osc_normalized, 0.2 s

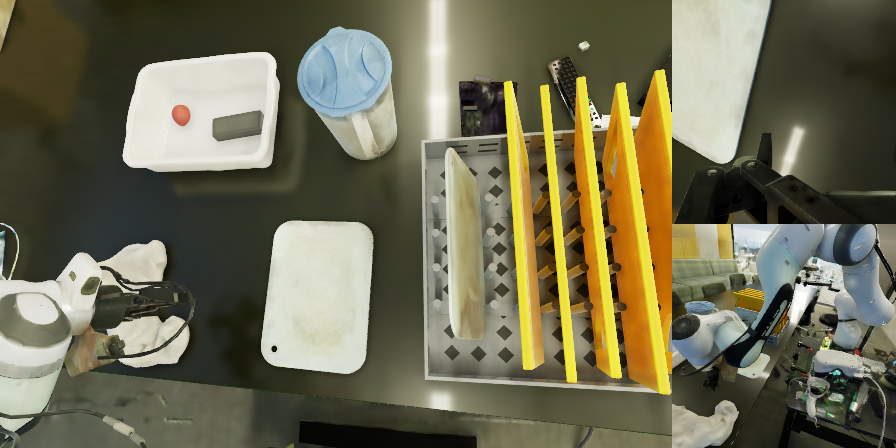R 493 322 135, 12 -38 -92, -25 88 -40, 88. Camera 453 -195 906, 25 24 -94, 6 -97 -24

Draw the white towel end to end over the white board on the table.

[-0.150, 0.316, 0.019, 0.206, 0.077, 0.092, -0.99]
